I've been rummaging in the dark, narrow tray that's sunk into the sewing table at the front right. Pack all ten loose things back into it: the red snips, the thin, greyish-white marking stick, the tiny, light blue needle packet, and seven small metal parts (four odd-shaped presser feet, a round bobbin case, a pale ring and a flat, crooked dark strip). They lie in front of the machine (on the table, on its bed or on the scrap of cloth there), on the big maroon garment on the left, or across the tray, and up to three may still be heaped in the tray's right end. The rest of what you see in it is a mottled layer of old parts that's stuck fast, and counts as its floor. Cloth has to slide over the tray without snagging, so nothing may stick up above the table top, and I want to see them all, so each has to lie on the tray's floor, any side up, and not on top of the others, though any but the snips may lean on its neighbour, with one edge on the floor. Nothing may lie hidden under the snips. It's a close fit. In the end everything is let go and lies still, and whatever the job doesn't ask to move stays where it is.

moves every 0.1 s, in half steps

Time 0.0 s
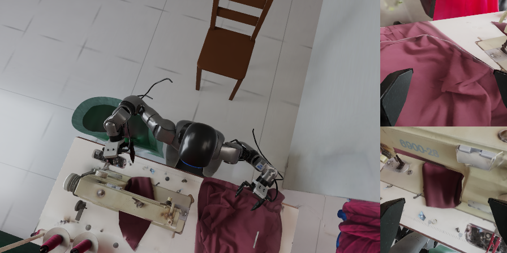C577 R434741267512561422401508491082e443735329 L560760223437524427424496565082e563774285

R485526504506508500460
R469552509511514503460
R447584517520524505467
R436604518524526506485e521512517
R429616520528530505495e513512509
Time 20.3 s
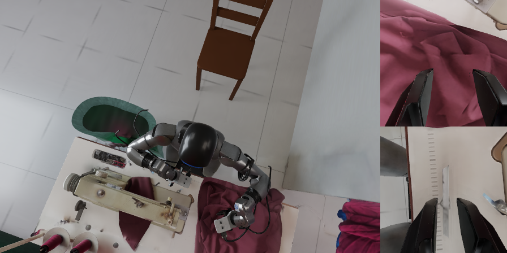C577 R494797250547587482462501407019e441756279 L532772205449585486470498595040e576747245

R500524500
R499512502
R497506503502502499482
R497504503502502499482
R497504503502502499495
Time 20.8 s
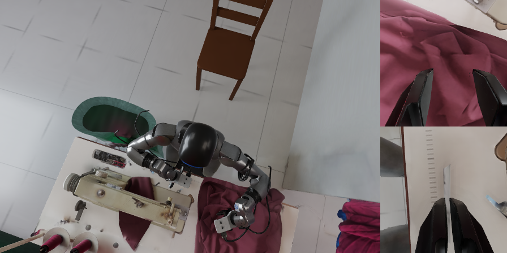C577 R495799250547586481462501407005e441756280 L532772205449585486470498595040e576747245

R497504503
R497504503
R497504503
R489480505502506501497
R483456507502512501497
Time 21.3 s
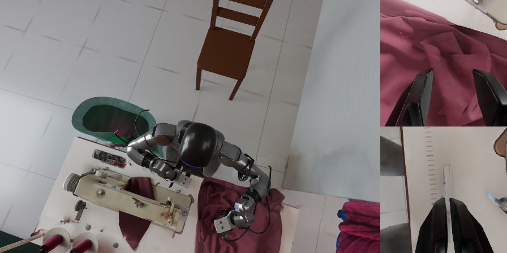C577 R493798250546587481460502408005e440756282 L532772205449585486470498595040e576747245

R454454515502538499497
R425468521501560498497e482502584
R403484523501574498497e475486613
R402484519497576497497
R411482514494578493497
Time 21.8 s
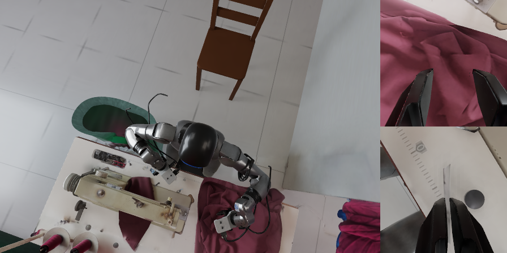C577 R477795258533588467421506439005e438755302 L532772205449585486470498595040e576747245

R405482510491578498497
R400482507491578498497e512458594
R397484510491580498497e519460584
R395486510493580498497
R395486510493582498497
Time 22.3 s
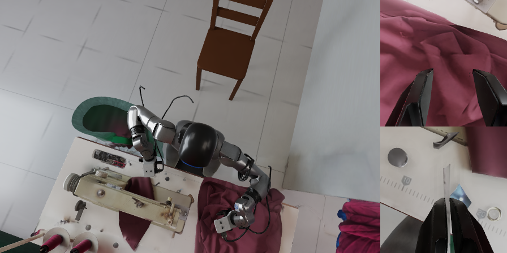C577 R456794263508588452400507495005e442748322 L532772205449585486470498595040e576747245

R392490515493582498497
R392492522495582497497
R391494526495582497497
R393494528497582497497
R395496531497584497497
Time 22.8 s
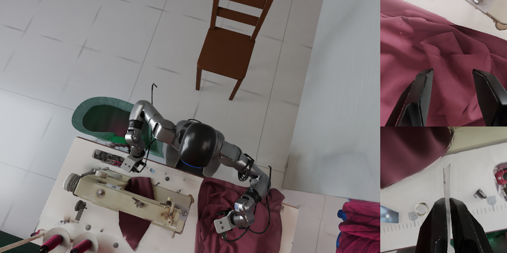C577 R434793266479586454416508553005e448749327 L532772205449585486470498595040e576747245

R395498531497584497497
R395498531495584497497
R393498534497584497497
R394498536497584497497
R394498538495584497497e492534457
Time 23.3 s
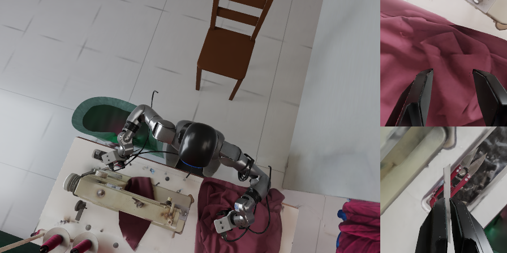C577 R412793271457586472463511592005e447754323 L532772205449585486470498595040e576747245

R397508539496584499497e493540446
R400518542498582499497
R416524542502566499497
R434526537502552499497
R463516525502530501497e498514471
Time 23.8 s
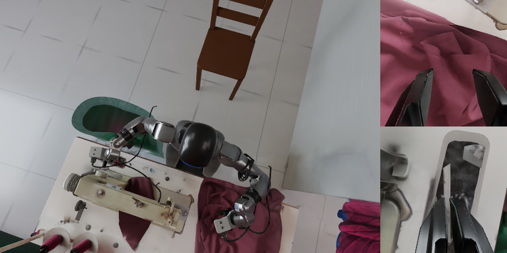C577 R394797275450586494511514598005e445760312 L532772205449585486470497595040e576747245

R481506516502514501497e501510483
R492496508
R491492507
R495492504
R494492502
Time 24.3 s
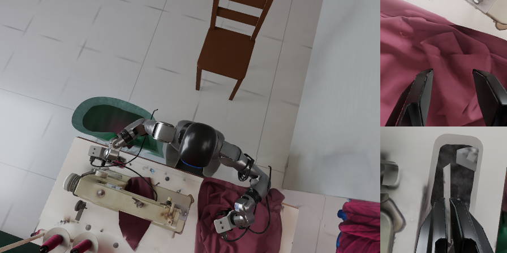C577 R393798276450586496515513598005e445761310 L532772205449585486470497595040e576747245

R496494501
R498496499
R498496499
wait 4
R499502502498500501508
R497504505496502501500
R497514505
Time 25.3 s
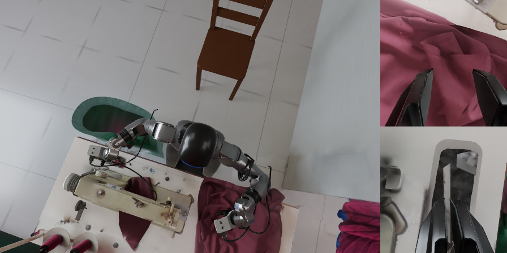C577 R392797276448585495515515598005e445761310 L532772205449585486470497595040e576747245

R500526506
R504534505
R505536505e513516488
R505526503e509514489
R503514503
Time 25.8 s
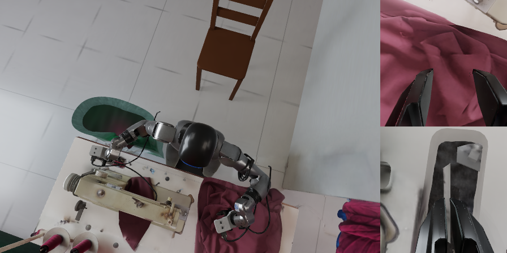C577 R392802277448585495516516598005e447763309 L532772205449585486470497595040e576747245

R500506506501500498514
R501506504499500498505
R502506501
R502504501
R502504501
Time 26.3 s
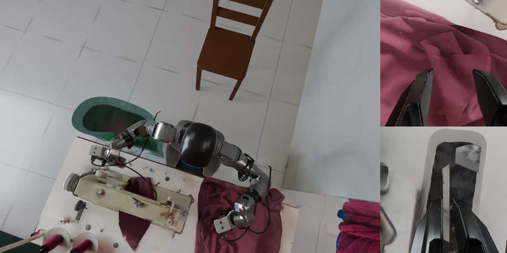C577 R392802277448585495516516598010e447763309 L532772205449585486470497595040e576747245

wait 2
R502470501
R504438501
R542434478501472504500
R580448459502448508500
R609472445503430510539e544520531
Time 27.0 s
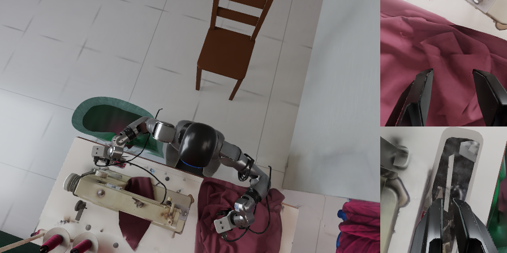C577 R398794276448585491504513599010e448763313 L532772205449585486470497595040e576747245

R617484436501422510539e547520526
R618490440501422512525
R619492442502420514506
R620494440499422513500
R623496441499422511500
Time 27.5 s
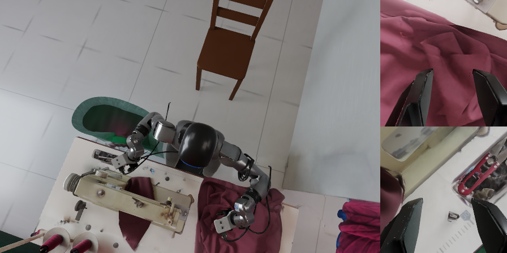C577 R424792265455581463449511585048e457765319 L532772205449585486470497595040e576747245

R624498445497422511500
R626500446497422511500
R627502448496422509500
R627502448496422507500
R629502448494422508500
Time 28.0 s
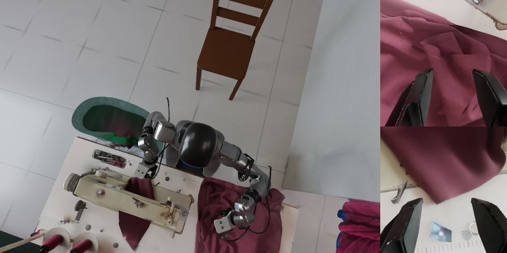C577 R452792253481577439408508538048e459766318 L532772205449585486470497595040e576747245

R627502450492422508500
R630502451493422506500
R630504453493422504500
R629506456492422502500e462504432
R625514463494424502500
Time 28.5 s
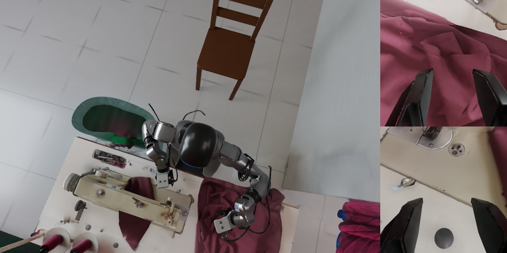C577 R475792243512572431401503485048e453768309 L532772205449585486470497595040e576747245

R604514471496438499500
R583516479499452498500
R550512492502474499500
R525508499502488499500
R513502503
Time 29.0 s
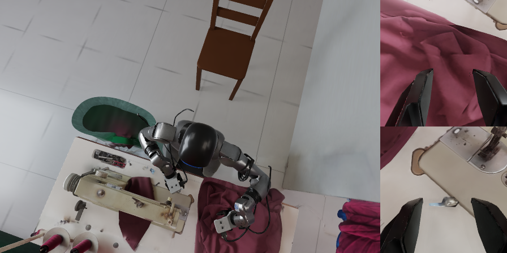C577 R488794238533570437410502456048e450768298 L532772205449585486470497595040e576747245

R506500500
R506500500
R508498500
R506498500
R504498499
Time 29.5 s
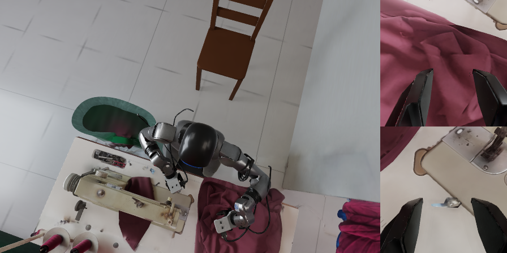C577 R489794238534570438411503455048e450768298 L532772205449585486470497595040e576747245

hold
hold
hold
R501512498498498501500
R501524496496498501500
R498532494
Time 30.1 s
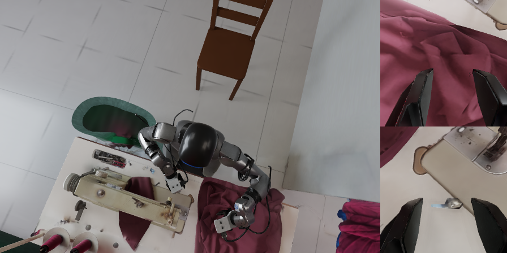C577 R490796238534570437411502454048e449767298 L532772205449585486470497595040e576747245

R499536498
R499524498
R498512501
R498504501500500500460
R498502501500500500460
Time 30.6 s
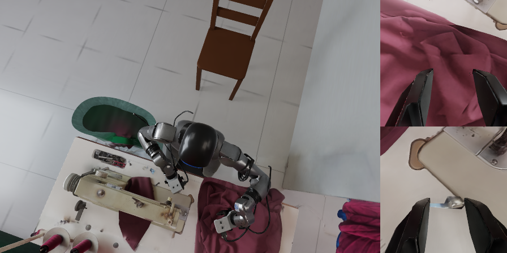C577 R490800237535569437411502454033e449767299 L532772205449585486470497595040e576747245

R499502502501500502467
R497502503501500502469
R499502502501500502469
R499502502502500499469
R490474507502502501490
R482444511502504501490
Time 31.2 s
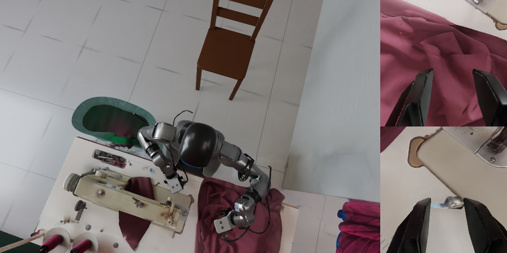C577 R488798238533571438411501454032e449766301 L532772205449585486470497595040e576747245

R440444529504516501490
R399462547507524502490
R370480557507532502490
R371478550502532501490
R369476545500534500490
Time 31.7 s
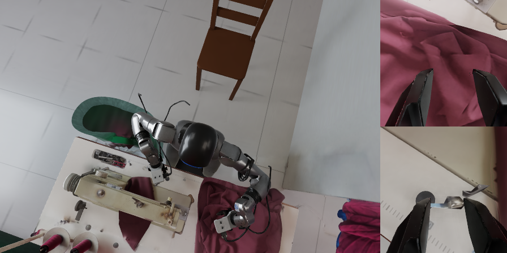C577 R466794252519578441404503473032e444755317 L532772205449585486470497595040e576747245

R364474540499534502490
R358478542499536502490
R354480543501534504490e508436545
R349482546504534505490e504448530
R346484549504534505490
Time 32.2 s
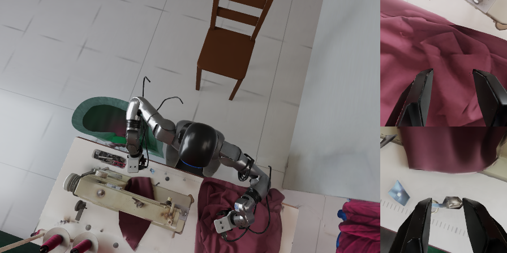C577 R437793265504582443400504498020e445741329 L532772205449585486470497595040e576747245

R347486555503536503472
R344488560507538504491
R347498561507536504500
R500500500500500500500
R500500500500500500500
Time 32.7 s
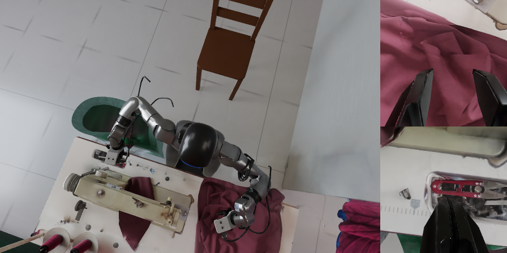C577 R418793273496585447401504514000e443738328 L532772205449585486470497595040e576747245

R509496495
R470496510502508501500
R486494502
R487492499
R487492499
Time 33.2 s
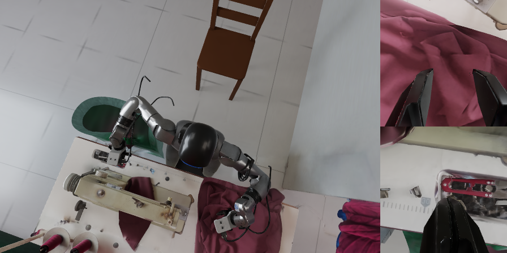C577 R418794274496586449401505515000e443738329 L532772205449585486470497595040e576747245

R487492497
R489492497
R493494498
R496496499
hold
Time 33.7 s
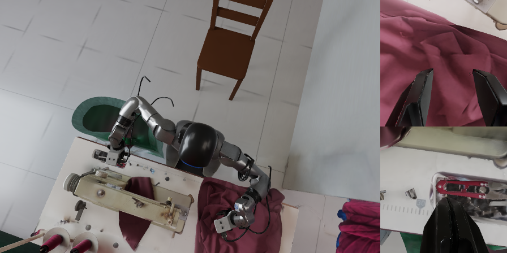C577 R416793274495585448401504516000e443737328 L532772205449585486470497595040e576747245

hold
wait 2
R524498496506496500523
R545494492513490501523
R574496490523484500515
R587500490527484499500
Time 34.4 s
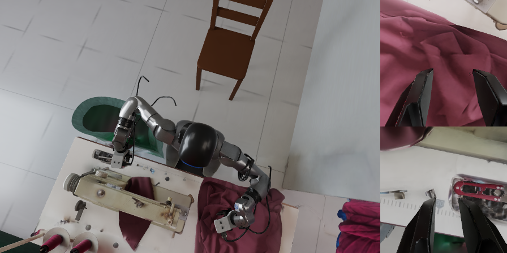C577 R424792272497589455401502510022e442736327 L532772205449585486470497595040e576747245

R581504494525486499500
R570508497522488498500
R543512507516492498500
R523510508510496497500
R508508508
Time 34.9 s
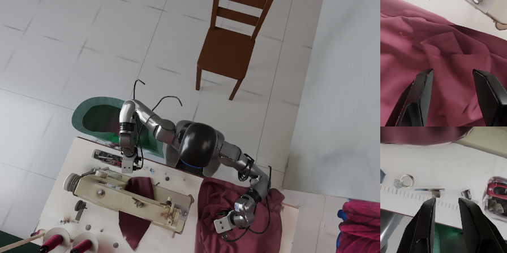C577 R434792270499593464400501504022e439737324 L532772205449585486470497595040e576747245

R508506506
R505504505
R505504505
R505504503
R503504503
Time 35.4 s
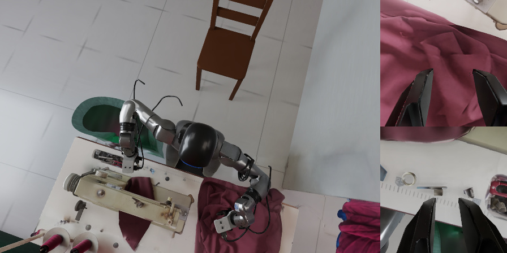C577 R434792271500594465400501503022e439737324 L532772205449585486470497595040e576747245

hold
hold
hold
R509510495
R516520491502502499500
R514526492
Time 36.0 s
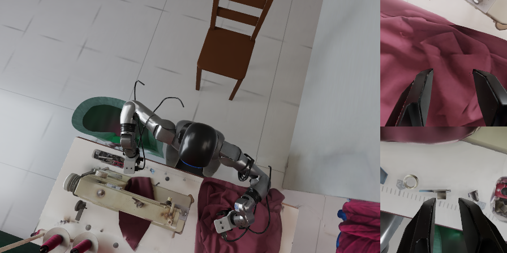C577 R436794270500594465400501504022e439738323 L532772205449585486470497595040e576747245

R510530499
R501530504
R496526499
R496516499
R498508499
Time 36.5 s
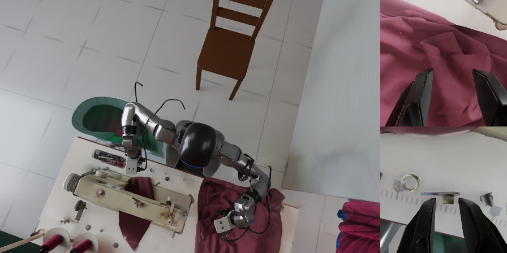C577 R437799270500594466400502504022e440741322 L532772205449585486470497595040e576747245

R498502501501500502478
R498500499500500500478
R500500500500500500491
R498500501500500500491
R498500501500500500491
R487476504
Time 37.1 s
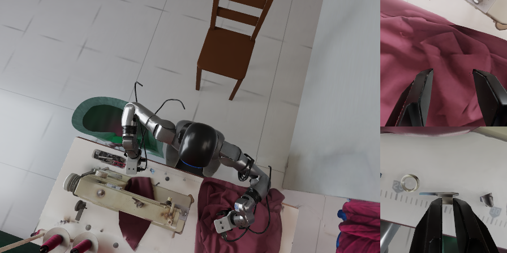C577 R436799270500594466400501504010e439740323 L532772205449585486470497595040e576747245

R473450507500504500491
R425452521498510501491
R387468527496514501491
R352484535497518505491
R346490537497516505491
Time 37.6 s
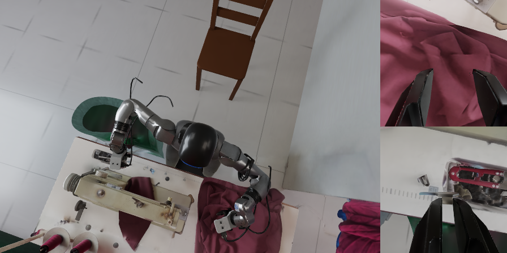C577 R417793276498594467401503513010e438734323 L532772205449585486470497595040e576747245

R357504540497516505491
R371518542499516504491
R406524536502512501491
R431526536504508501491
R465518531506504500491
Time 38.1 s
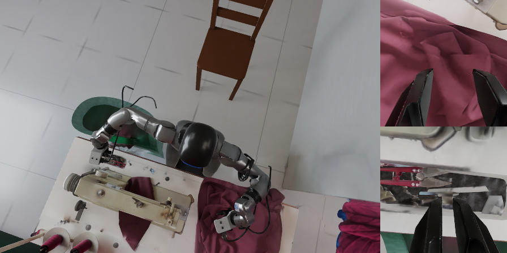C577 R396796281494593464402502521010e434736315 L532772205449585486470497595040e576747245

R483508521505502503491
R495502512
R497498503
R496498499
R496496499
R496496499
R498498499
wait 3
R498508499502500499508
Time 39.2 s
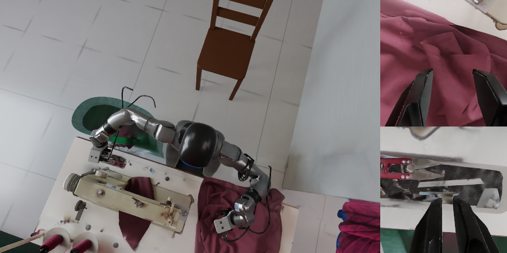C577 R395797282494594466402501522011e434737314 L532772205449585486470497595040e576747245

R496518499
R499528504
R503536512
R502526508
R502514506
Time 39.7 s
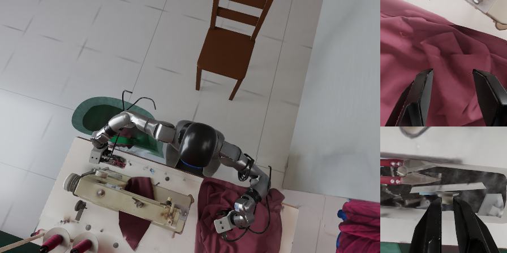C577 R393802282493594466402501522011e434740312 L532772205449585486470497595040e576747245

R504506505501500498514
R505504503
R505506503501502498496
R505506503501502498490
R503504503501500498494
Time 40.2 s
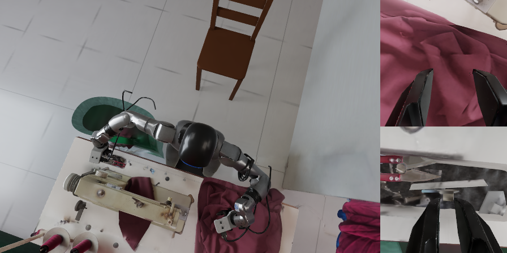C577 R394802283494594467403501522014e434740312 L532772205449585486470497595040e576747245

hold
hold
hold
R502472499
R502442499
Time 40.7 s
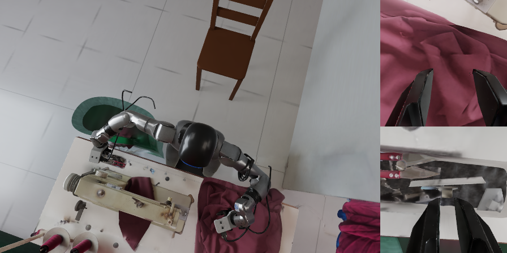C577 R394800284494595469403501522014e434739313 L532772205449585486470497595040e576747245

R534438482496500501500
R563450458488498501500
R597468440485496500519
R610474426482494503519
R625482428484494502511
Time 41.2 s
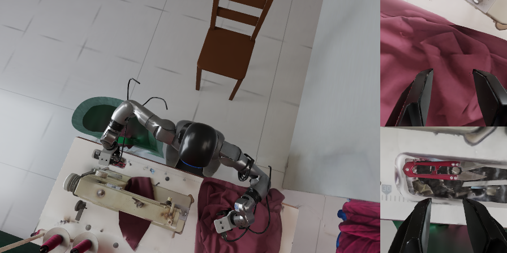C577 R411794278494593465402502522031e438734322 L532772205449585486470497595040e576747245

R631484434487492504500
R635488442490492503500
R638490443490492503500
R641494448492492500500e514580477
R646500457495492497500e511578466
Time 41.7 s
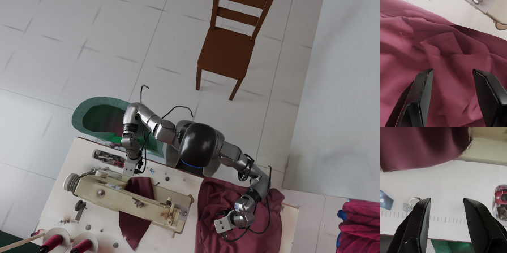C577 R439792264492589456402500519032e442746322 L532772205449585486470497595040e576747245

R646502459498490499500
R648504463498490499500
R648508463496492495500
R645510468498492494500
R611510482501494498500e526552428
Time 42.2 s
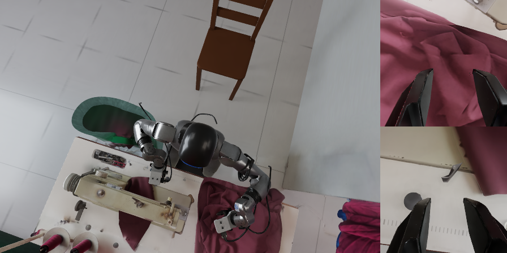C577 R467792252493586450401500514032e445762307 L532772205449585486470497595040e576747245

R577508493502494499500e517528450
R538506504
R523502502
R511500501
R510498499
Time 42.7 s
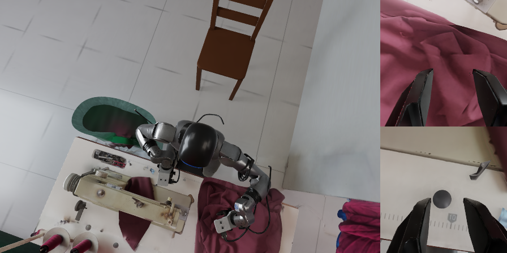C577 R473794252492587451401499513032e447765302 L532772205449585486470497595040e576747245

R510496499
R511496501
R510496499
R506496500
R504498499
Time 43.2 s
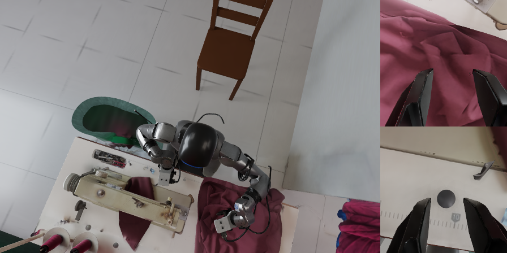C577 R474793252494587451401500512032e447766302 L532772205449585486470497595040e576747245

hold
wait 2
R499512498
R498524499499502498500
R496532499
R496532499
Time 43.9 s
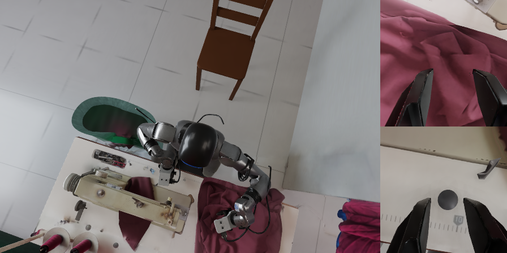C577 R475797252495587450401501513032e448766304 L532772205449585486470497595040e576747245

R498520499
R498512501
R499506502502500501469
R499504502502500501469
R499504502502500499481
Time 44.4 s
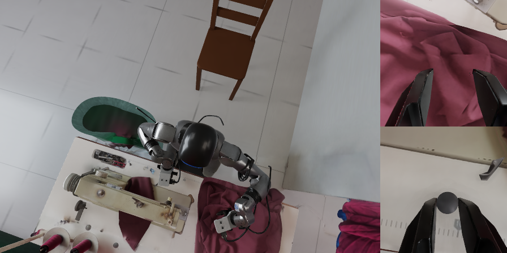C577 R474798251494586450401501513021e448765305 L532772205449585486470497595040e576747245

R501504502502500499481
R499502502502500499481
R487480506
R478456510502502501490
R438454523499506502490
R408468534498510501490e443408570
R378482540497514505490e455388593
